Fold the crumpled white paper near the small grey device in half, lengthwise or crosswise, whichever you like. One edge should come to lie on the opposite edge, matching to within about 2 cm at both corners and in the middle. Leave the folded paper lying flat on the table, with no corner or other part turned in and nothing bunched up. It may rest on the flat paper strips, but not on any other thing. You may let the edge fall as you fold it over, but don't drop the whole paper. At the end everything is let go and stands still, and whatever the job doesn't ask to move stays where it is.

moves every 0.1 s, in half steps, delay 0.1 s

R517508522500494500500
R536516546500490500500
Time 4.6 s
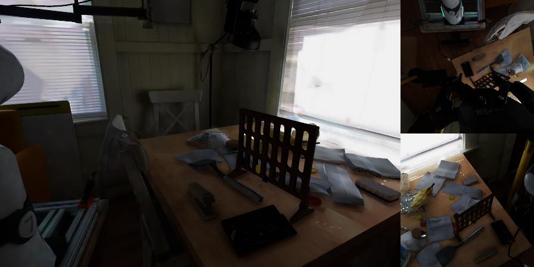C518 R513493351484598510494489599088e409424318

R554524565501484497500
R555520559501486497500
R560520563502484499493
R566518564502484499493
R571518572502482499495
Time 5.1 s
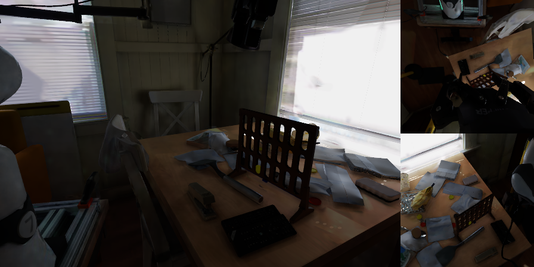C518 R520497360484598508487490599083e416423320

R562514562502484499500
R563514564502482499500
R568516565501482497500
R573518571501480497500
R564514558501484497500
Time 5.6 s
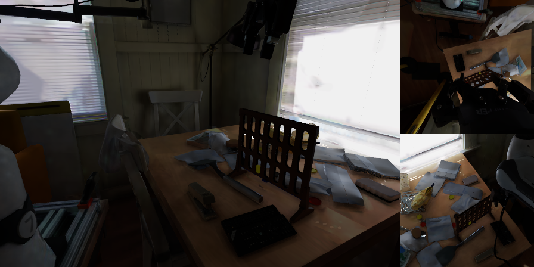C518 R529501372483598508477489597081e428424324

R567516559498482497494
R569518559498482497494
R575518567498480497495
R566516557498484497500
R568518560498482497500
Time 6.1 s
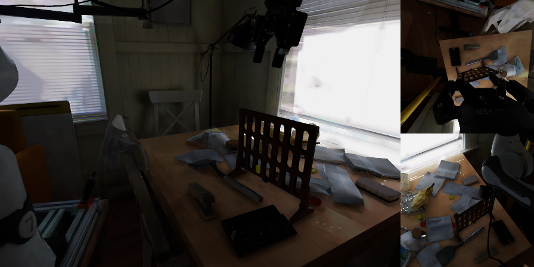C518 R538505383483598506468489594075e441427329

R571520561499482496500
R576520569499480496500
R566516557499484496500
R568518560498482497493
R569520562499480498493
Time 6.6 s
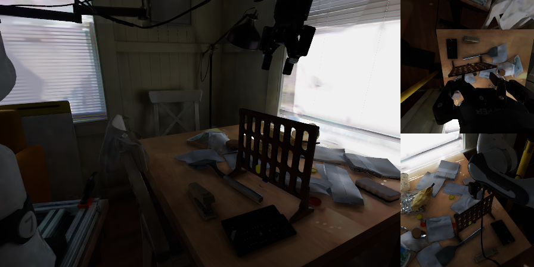C518 R548510395484599504459489591072e454434335

R572522570499480498495
R560518556499482498500
R559526554497482499500
R559530554497480499500
R562536562497478499500
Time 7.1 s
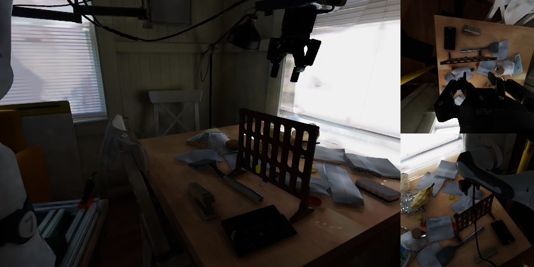C518 R557514406485599503451490586067e464441341

R552532552497482499500
R551542550498484501493
R549552547500484500493
R552560547499484498495
R543550538499486498500
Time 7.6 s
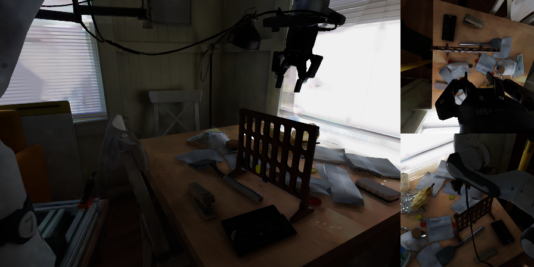C518 R565524416485599502442490581060e475454349

R538558534499488498500
R533566531499490498500
R532576529499492498500
R529562524499492498500
R527568522501492497495
